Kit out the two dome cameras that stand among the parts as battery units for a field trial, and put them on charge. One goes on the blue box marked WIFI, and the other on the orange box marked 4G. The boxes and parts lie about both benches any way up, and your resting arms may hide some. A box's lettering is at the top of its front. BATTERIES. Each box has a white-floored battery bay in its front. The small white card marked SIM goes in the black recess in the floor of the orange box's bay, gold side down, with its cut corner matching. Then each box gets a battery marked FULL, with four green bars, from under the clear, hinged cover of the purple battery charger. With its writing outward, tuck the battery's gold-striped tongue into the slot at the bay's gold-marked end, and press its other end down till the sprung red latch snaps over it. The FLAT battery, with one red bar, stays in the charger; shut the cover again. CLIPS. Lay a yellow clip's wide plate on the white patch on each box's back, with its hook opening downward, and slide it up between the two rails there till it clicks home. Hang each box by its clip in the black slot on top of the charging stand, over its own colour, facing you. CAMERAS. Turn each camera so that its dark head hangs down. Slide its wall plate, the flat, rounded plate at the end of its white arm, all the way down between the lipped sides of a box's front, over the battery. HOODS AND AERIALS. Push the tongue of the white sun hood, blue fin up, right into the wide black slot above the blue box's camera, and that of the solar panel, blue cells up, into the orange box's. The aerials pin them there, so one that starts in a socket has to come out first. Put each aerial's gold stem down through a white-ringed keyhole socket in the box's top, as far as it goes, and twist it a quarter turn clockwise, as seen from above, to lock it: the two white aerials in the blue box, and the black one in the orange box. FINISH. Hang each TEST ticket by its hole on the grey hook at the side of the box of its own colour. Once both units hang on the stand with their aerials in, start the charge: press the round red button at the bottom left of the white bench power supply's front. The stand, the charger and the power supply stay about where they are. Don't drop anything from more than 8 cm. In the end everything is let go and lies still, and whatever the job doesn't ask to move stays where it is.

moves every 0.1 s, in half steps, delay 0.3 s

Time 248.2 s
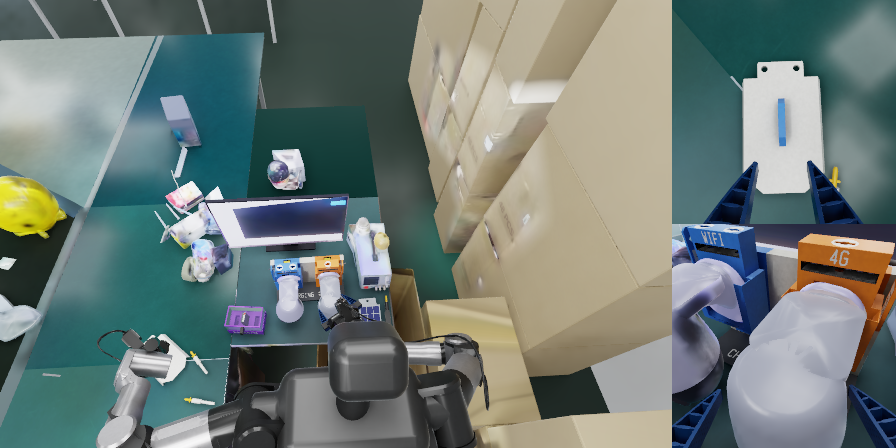C557 R498829376451543576584498555100e594780314 L341829330461587530560500580037e387732257

R583540471469528492500
R588564502464538488500e503508484
R591578511460542487500e492512491
R591582517458544486500
R591580517458544486500
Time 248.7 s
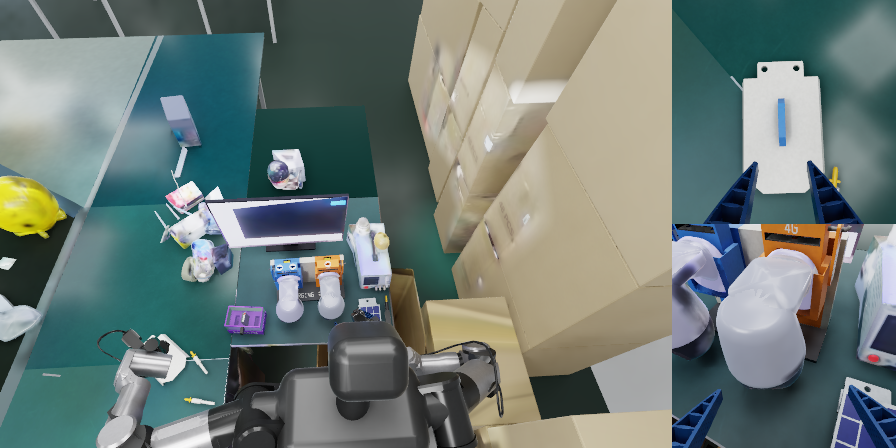C557 R515829362463556574590502543100e604777307 L341829330461587530560500580037e387732257

R563552519472532491500
R541530518483520494500
R518512510492510497500
R506500506e495506496
R499498504
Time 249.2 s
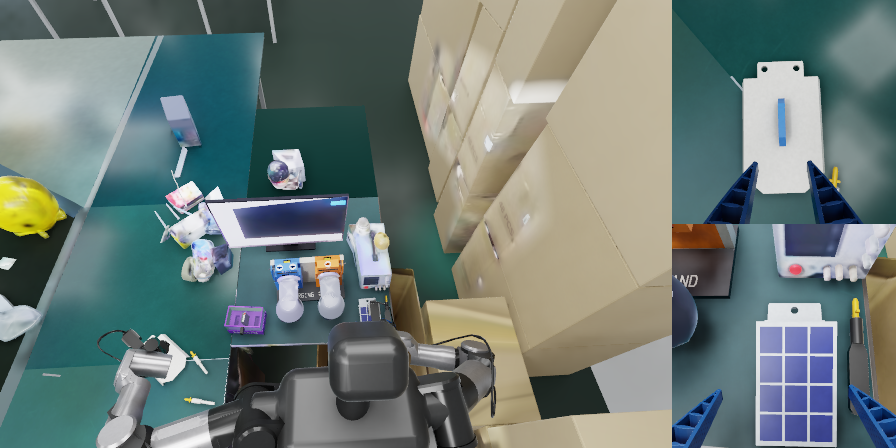C557 R535848365493581558599501511100e601778308 L341829330461587530560500580037e387732257

R502500501
hold
hold
hold
R500516513
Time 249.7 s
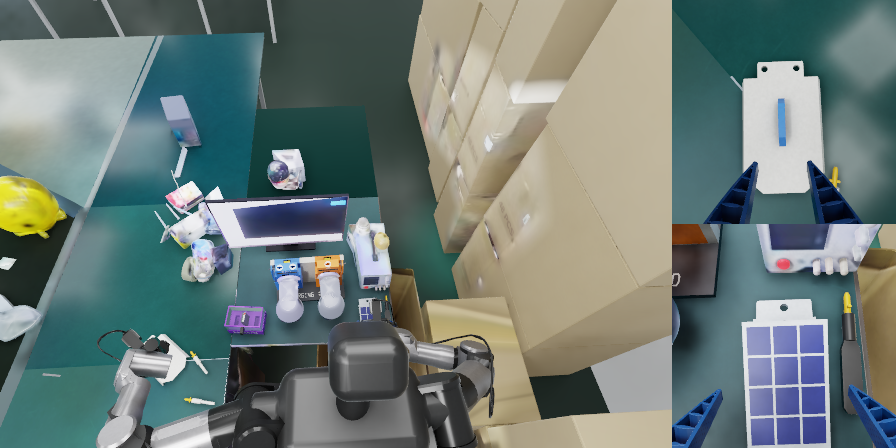C557 R537849365496582557600500507100e600779308 L341829330461587530560500580037e387732257

R500536525
R501540528
R501532523
R499526516
R498520514
R496516511
R497512509
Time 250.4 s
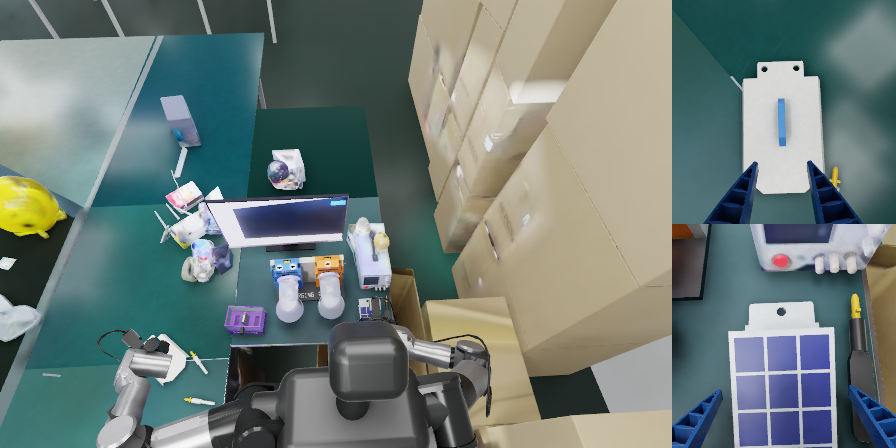C557 R537857371496582557600500507100e598780309 L341829330461587530560500580037e387732257

R498508506
R498504506
R497502503501498498465
R497502501500498500465
R498500499500498500478
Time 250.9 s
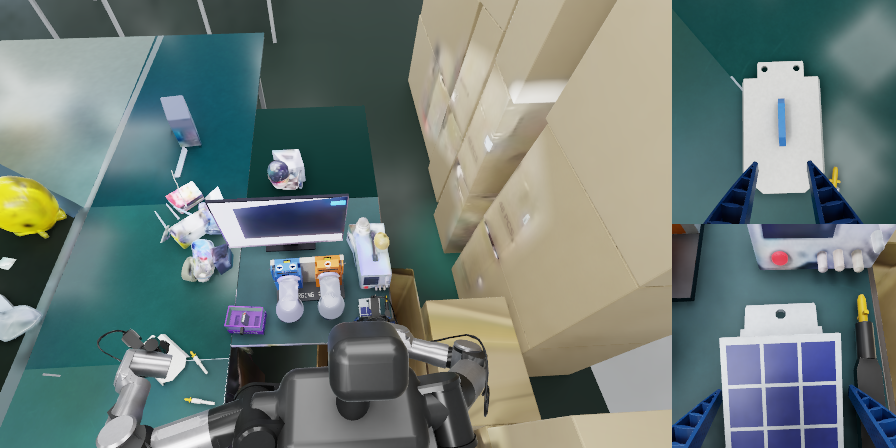C557 R537860373496582557600500507100e596781310 L341829330461587530560500580037e387732257

R500500500500500500483
R500500500498500499483
R500500500498500499483
hold
hold
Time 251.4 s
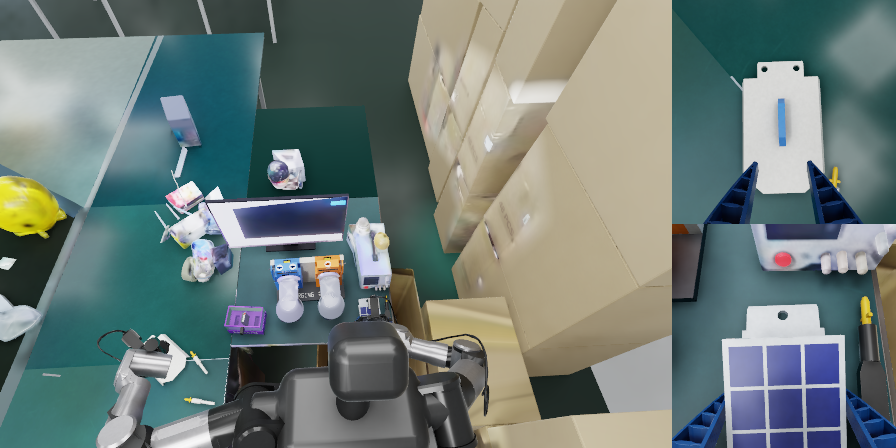C557 R536860373495582557600500508084e596781310 L341829330461587530560500580037e387732257

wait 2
R500474500
R500446500
R489406507
R482382509
R466372514
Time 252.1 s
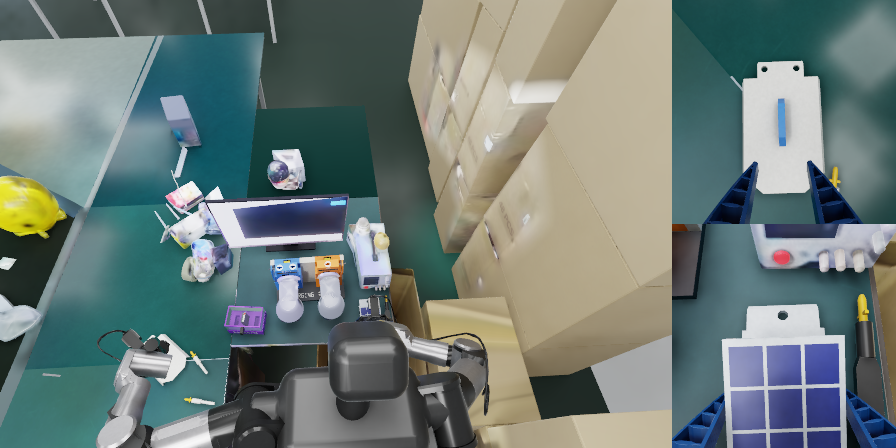C557 R537858372496583555600499508084e596780311 L341829330461587530560500580037e387732257

R459374516506500502490e475488536
R449376515506498502490e458490543
R442380510
R436380517505500504490
R429384517505500504490
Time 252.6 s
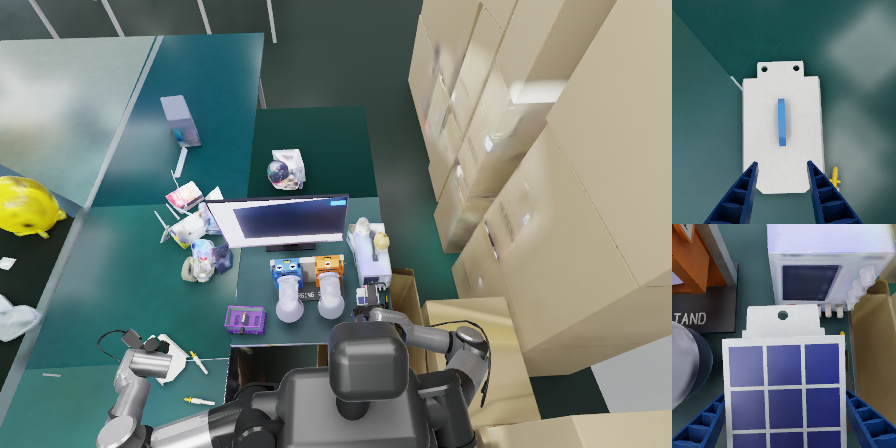C557 R532830373497583556600498507084e595774319 L341829330461587530560500580037e387732257

R412402517505498504490
R400420522505498504490e415412579
R396478523506498500490e415436554
R397526525509498499490
R427548510
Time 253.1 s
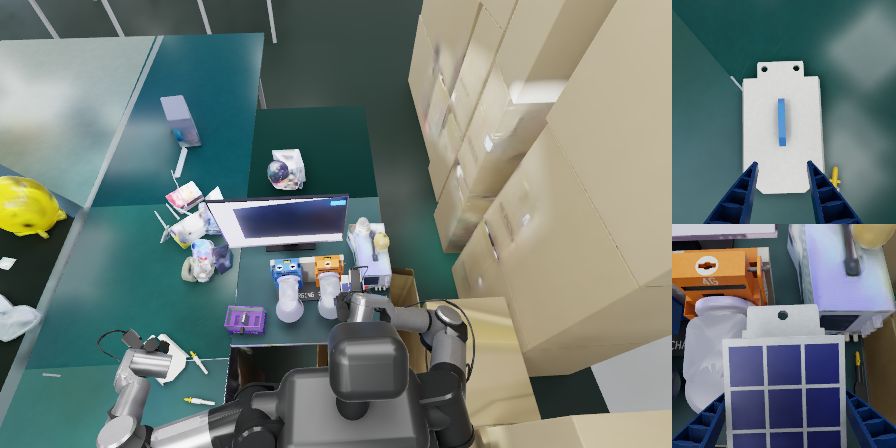C557 R514805376496582556600500507084e578768333 L341829330461587530560500580037e387732257

R459538503
R484518503e487488506
R492506499e496484507
R501494504
R501496503
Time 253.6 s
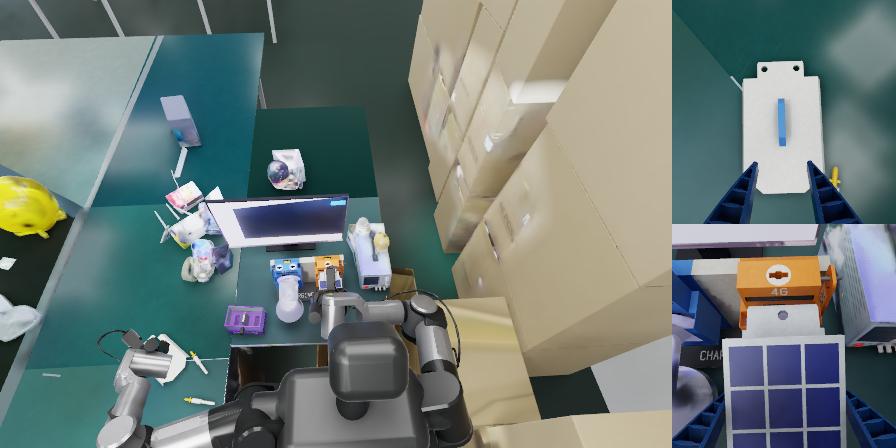C557 R497810379496581559600500507084e563762338 L341829330461587530560500580037e387732257

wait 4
R499502504
R497504508
R499506508
R499504508e499478510
R499504508502502501490e500474513
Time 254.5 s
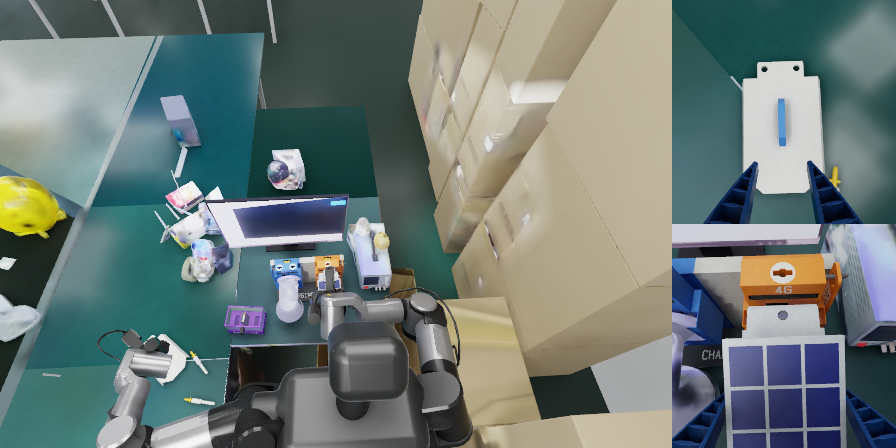C557 R496811380496580559600500508084e562760340 L341829330461587530560500580037e387732257

R502502513
R501506511
R501506511
R501502511e497482508
R501500511e499476510
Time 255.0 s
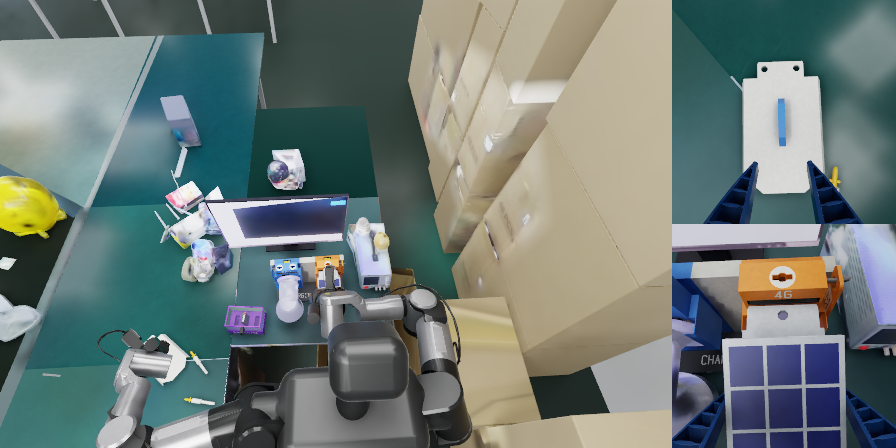C557 R496812382496580560600500507084e563757341 L341829330461587530560500580037e387732257

R502498513
R501500511
R501500511
R499500510
R499500510
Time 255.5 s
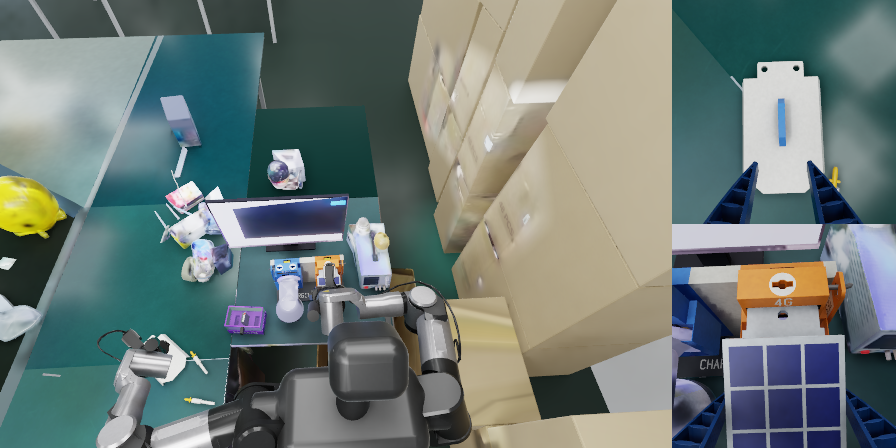C557 R496812384496580560600500507084e563754342 L341829330461587530560500580037e387732257

R499500510e497482508
R499500508e497480508
R501500511
R499500510
R499500510
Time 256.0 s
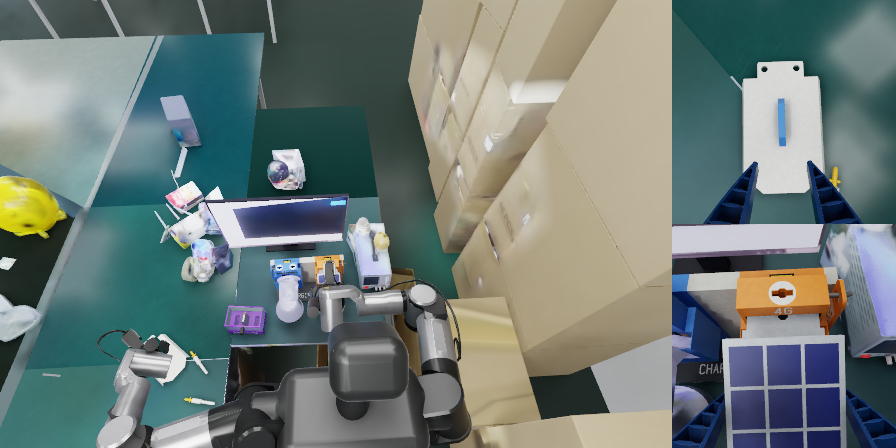C557 R495812386496580560600500506084e562752343 L341829330461587530560500580037e387732257

R499500508
R497500508
R497500508
R498500506
R498500506
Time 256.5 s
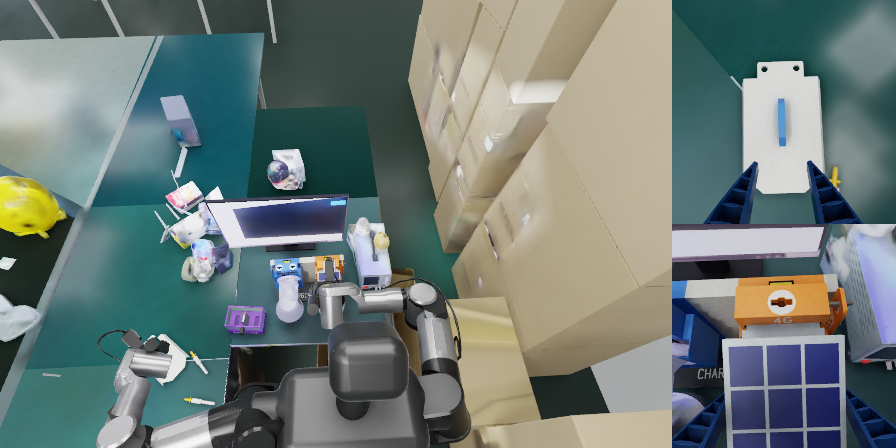C557 R496812389496580560600500507084e562751343 L341829330461587530560500580037e387732257

R498500506e497488503
R500500500
hold
hold
hold
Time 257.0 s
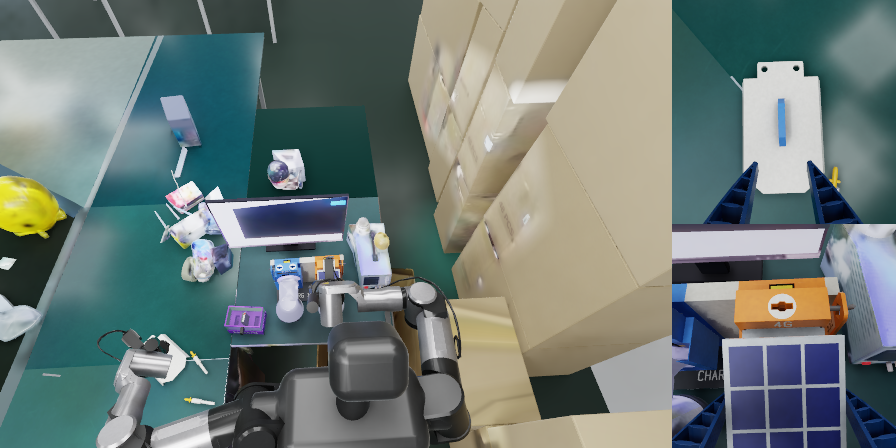C557 R495812390496580560600500507084e562750344 L341829330461587530560500580037e387732257

R500504500506500500515
R500506500510500501515
R501508498506500500512
R502508494
R501504496
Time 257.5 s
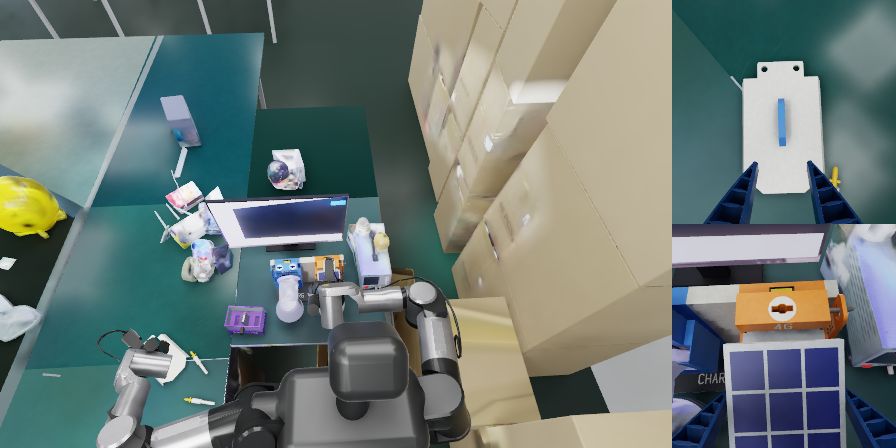C557 R495812390496578562600501506091e562749344 L341829330461587530560500580037e387732257

R499504496
R499504496
R499504496
hold
hold
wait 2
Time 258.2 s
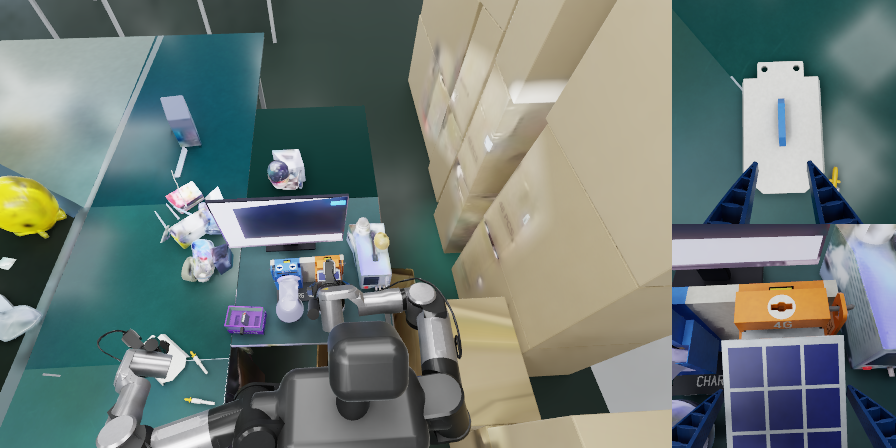C557 R495813390496577564600500506098e562750343 L341829330461587530560500580037e387733257

R500478481 L495520503
R502454463 L492540506
R509442461499510510500 L489568509
R520444465498522518500 L485586514
R533468482496538530488 L492570512
R542492495496548539488e545502498 L496544511500498500500
R550508502495552540485e552504494 L497518508
R548510501496550539491 L502508501
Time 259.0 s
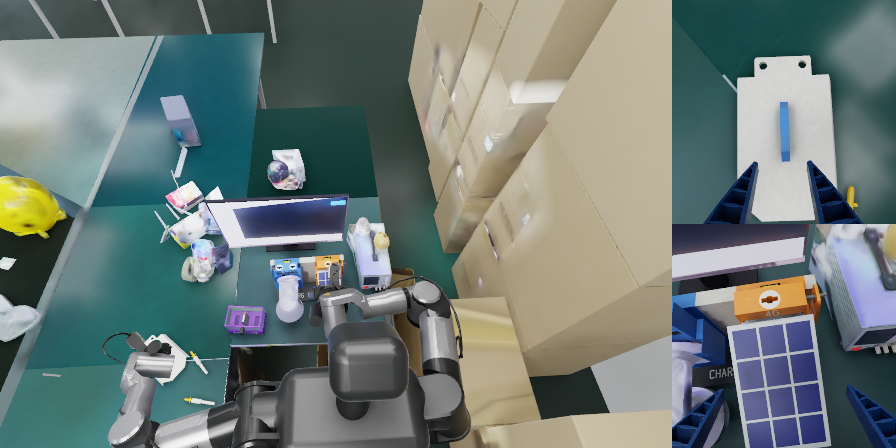C557 R498803381496578563599510494096e565749344 L338842331460587530560500580037e387743261

R546514500495552540487
R549518499493554540491
R549524499493554540487e551520481
R549526499495554540491e551516479
R549528499496552537487
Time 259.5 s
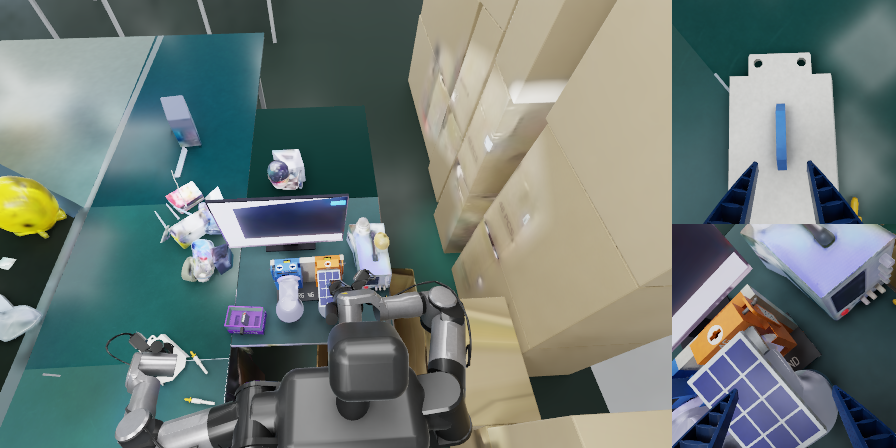C557 R509804381496579562575543450073e576753341 L337846332460587530560500580037e388748263

R549532499494552538491
R549536499494554538487
R551540500496554539491
R547546499496554539487
R549548497494554538491e541532452
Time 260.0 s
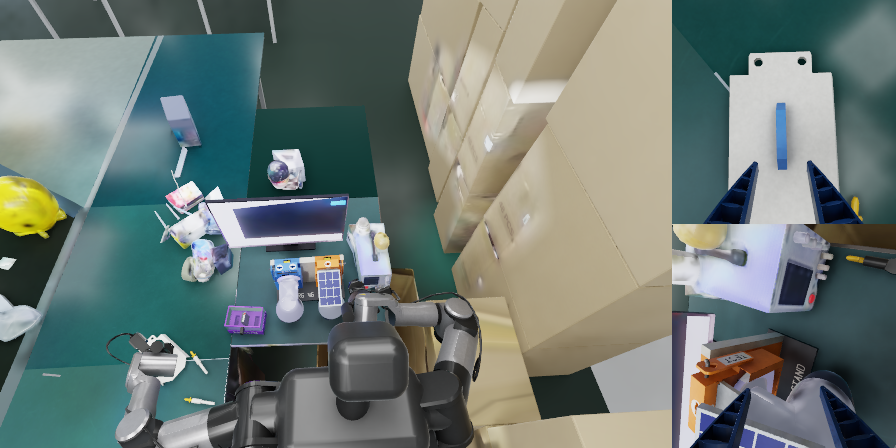C557 R521811380497580560523558422053e588761334 L337846332460587529560501580037e388748263

R549552497494554538489e536532449
R552554500496556537493
R551562498494556536494
R552564496494556536500
R554568497494556536500
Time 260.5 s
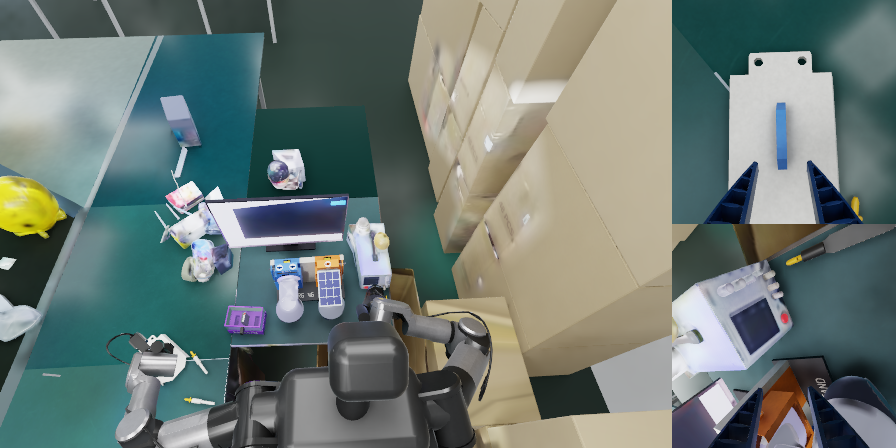C557 R532822380497581558463553424034e597771321 L337846332460587529560501580037e388748263

R552572496494556536500
R550574495494556536500e495546425
R550578495494556536500e487546424
R551584493494558536500
R550586495495558534500
